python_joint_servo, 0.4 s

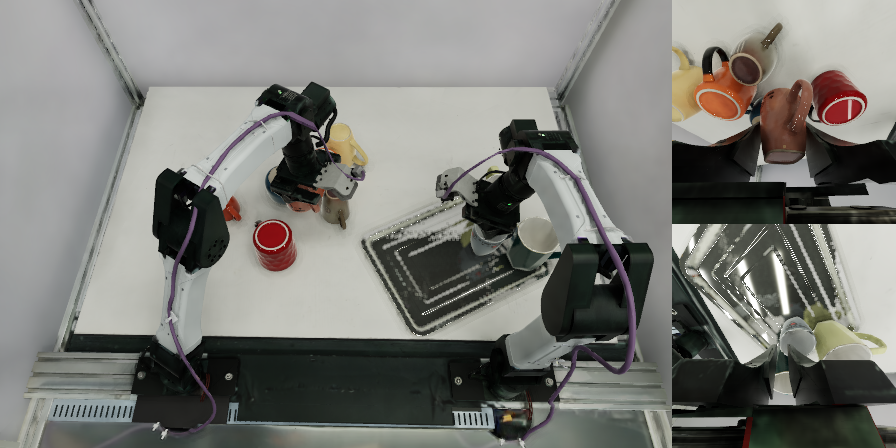R joints 1 89 75 -75 -18 -79, 267 -280 129, 2 31 -95, 99 -17 -3, 19. L joints -31 121 116 -80 8 81, 364 100 127, -3 -13 -99, -92 40 -2, 64. Camera -182 -6 940, 49 3 -87, 2 -100 -2
right.servo_j([0.018, 1.547, 1.302, -1.305, -0.315, -1.375])
right.gripper.move(0.019)
left.servo_j([-0.548, 2.119, 2.029, -1.399, 0.138, 1.411])
left.gripper.move(0.064)

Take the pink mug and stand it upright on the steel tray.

right.servo_j([0.073, 1.568, 1.323, -1.316, -0.598, -1.141])
right.gripper.move(0.043)
left.servo_j([-0.482, 1.868, 1.796, -1.233, 0.298, 1.534])
left.gripper.move(0.022)
